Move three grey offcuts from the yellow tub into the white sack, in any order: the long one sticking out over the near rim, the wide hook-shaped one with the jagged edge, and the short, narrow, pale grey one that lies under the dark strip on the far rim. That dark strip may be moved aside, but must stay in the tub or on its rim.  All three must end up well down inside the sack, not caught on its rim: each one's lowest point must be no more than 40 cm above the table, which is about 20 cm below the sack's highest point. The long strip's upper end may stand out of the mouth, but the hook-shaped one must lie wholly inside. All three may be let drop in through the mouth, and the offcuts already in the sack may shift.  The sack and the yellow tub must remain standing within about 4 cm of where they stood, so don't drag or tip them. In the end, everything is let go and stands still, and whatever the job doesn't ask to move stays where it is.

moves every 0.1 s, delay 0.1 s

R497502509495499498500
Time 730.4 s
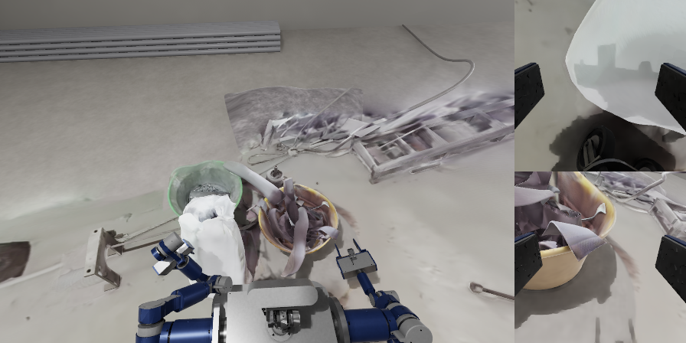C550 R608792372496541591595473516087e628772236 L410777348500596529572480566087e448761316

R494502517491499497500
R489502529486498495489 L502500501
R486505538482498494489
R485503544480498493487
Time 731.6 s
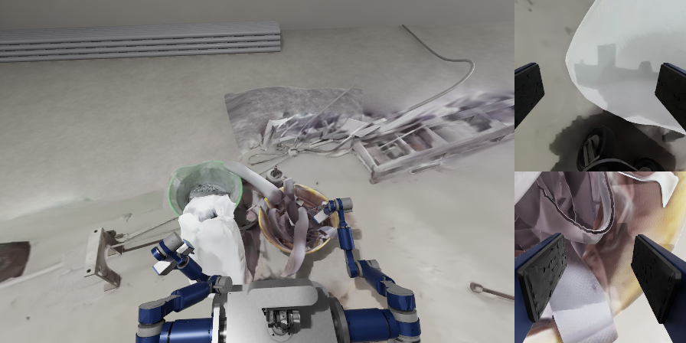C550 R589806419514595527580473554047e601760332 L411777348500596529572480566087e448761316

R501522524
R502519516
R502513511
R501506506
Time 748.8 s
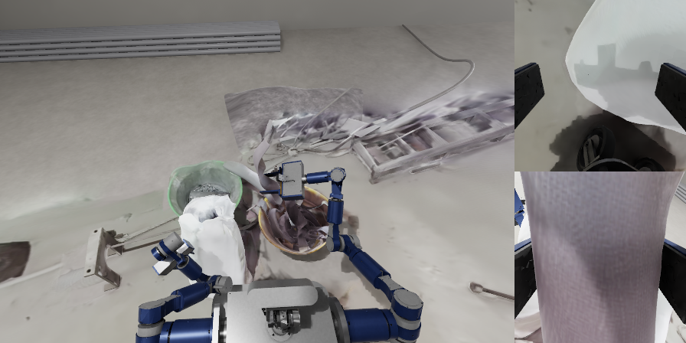C550 R496695403407530524518478596069e573730343 L411777348500596529572480566087e448761316

R461451504496513515490
R455457504497512514490
R450463504497511512490
R445473503497509510490
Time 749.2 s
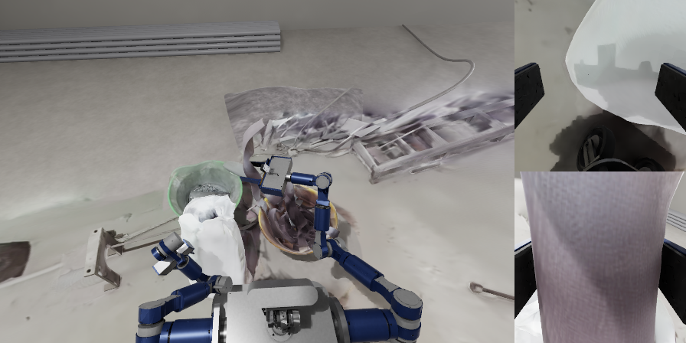C550 R476678404409514540538490592069e558727336 L411777348500596529572480566087e448761316

R441481503498508508490
R440491503499505506490
R439497502500503504490
R439501502499503503490
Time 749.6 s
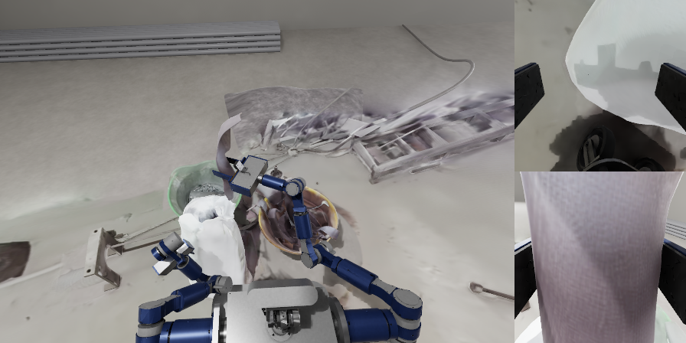C550 R450676405412508547546495588070e547720328 L411777348500596529572480566087e448761316

R441501502499502503490
R449501502500501502490
R458500502500502502490
R470501501
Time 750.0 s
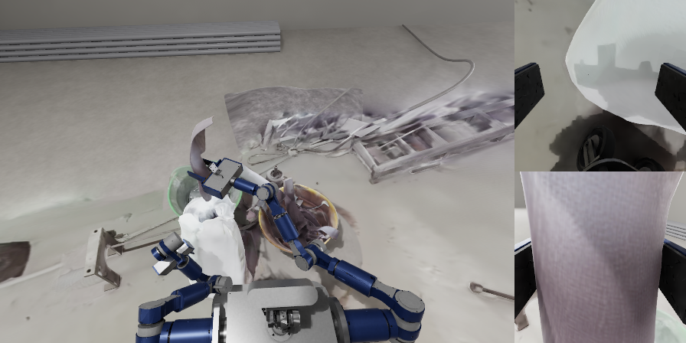C550 R429677405413505549549497587070e542711324 L411777348500596529572480566087e448761316

R480500500
R491499500
R498498499
hold
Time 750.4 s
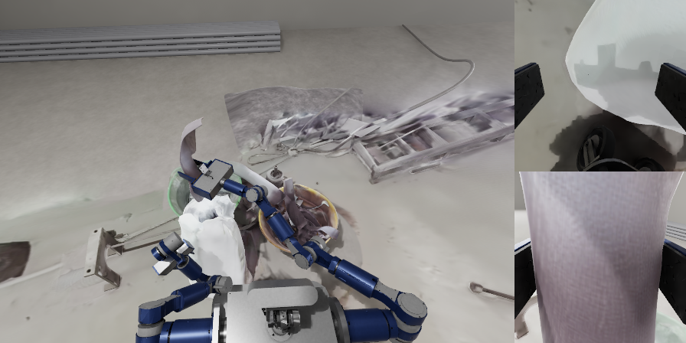C550 R425677405413505549549497587070e541707323 L411777348500596529572480566087e448761316

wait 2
R500509500
R500520500
R499533500
R499542500
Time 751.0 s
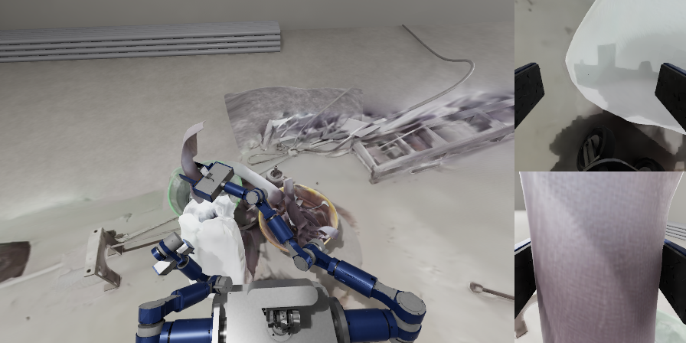C550 R425687405413505549549497587070e541714322 L411777348500596529572480566087e448761316

R499544500499500501490
R499545500
R500545500
R500545499
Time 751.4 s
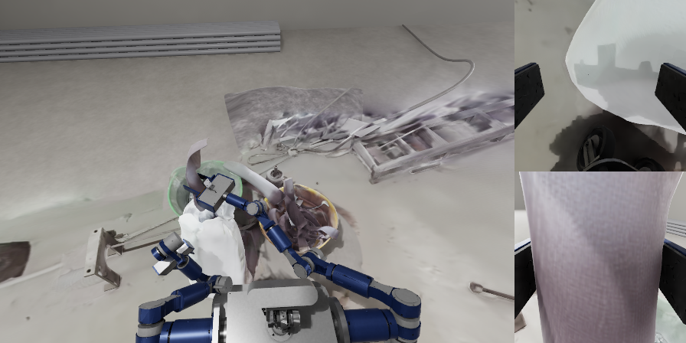C550 R425704405413504549549498587070e542725320 L411777348500596529572480566087e448761316

R500539500
R499535500
R499525500
R500517500
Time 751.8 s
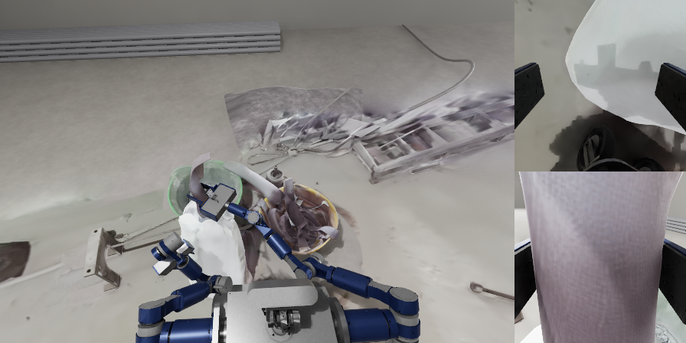C550 R425718405413504549549498587070e544732319 L411777348500596529572480566087e448761316

R500507500501500501518
R500502500500500501518
R500500500500500500510
hold
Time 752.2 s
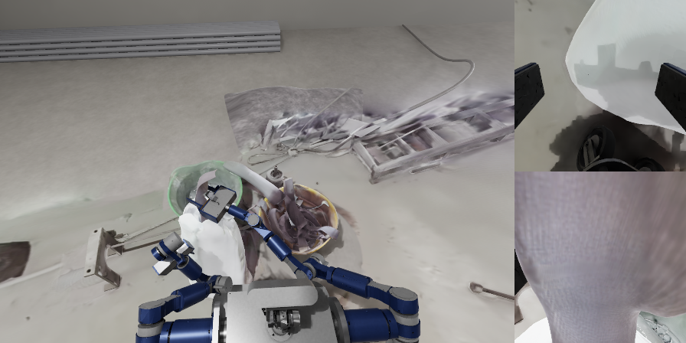C550 R425720404413503549549498587088e544733319 L411777348500596529572480566087e448761316

hold
hold
hold
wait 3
R511500492
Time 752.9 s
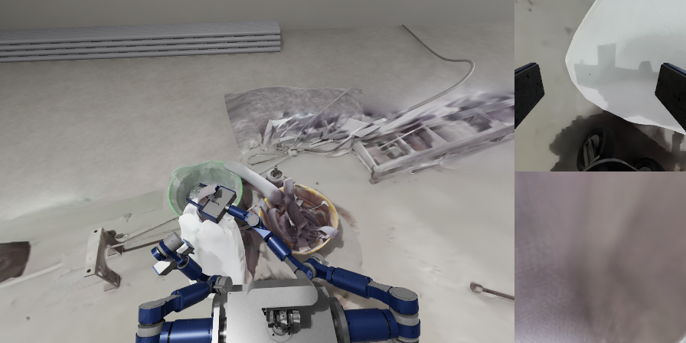C550 R426719404413503549549498587087e545738316 L411777348500596529572480566087e448761316

R522499486
R537501478
R548502471
R552502468
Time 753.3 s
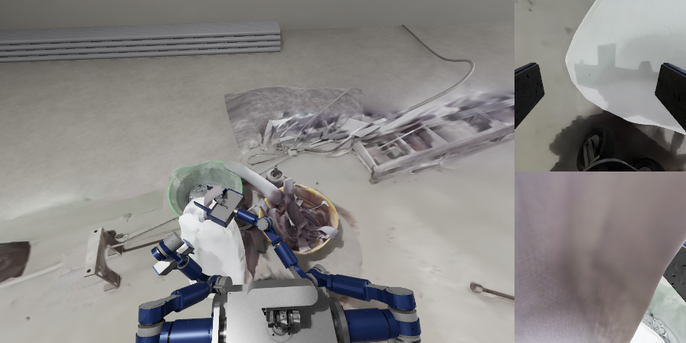C550 R440719396413503549549498587087e549749310 L411777348500596529572480566087e448761316

R553501467
R554505470498501499500
R556508473498502498500
R554521493495506495500
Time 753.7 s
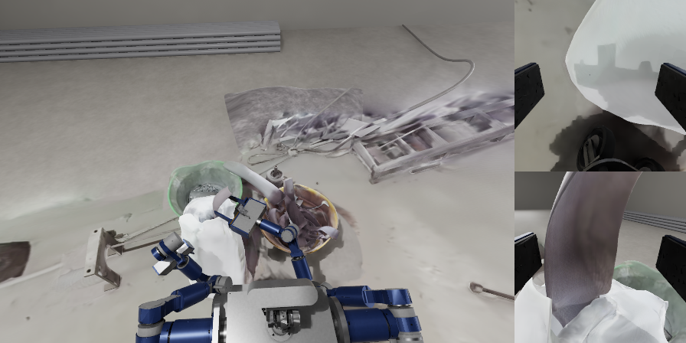C550 R464718384414504550550499587087e556762300 L411777348500596529572480566087e448761316

R551532512492509492500
R547536524491511490500
R543539529490511489500
R542539530489511490500
